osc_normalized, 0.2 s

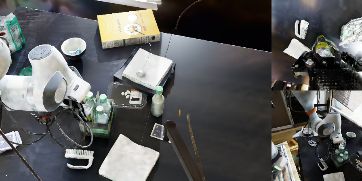R 467 -174 129, 6 -20 -98, 94 35 -1, 68. Camera -89 -400 1037, 59 4 -80, 7 -100 0

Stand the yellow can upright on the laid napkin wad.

[0.007, -0.004, -0.008, -0.003, -0.001, -0.001, 0.35]
